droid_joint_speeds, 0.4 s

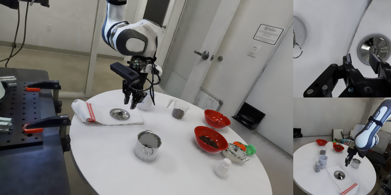R joints 10 34 -3 -135 6 169 -13, 487 51 107, -1 0 -100, -25 97 0, 41. Camera 123 -516 476, 56 72 -42, 83 -48 28

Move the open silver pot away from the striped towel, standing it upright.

[-0.56, 0.01, 0.08, 0.02, -0.14, -0.01, -0.58, 0.55]
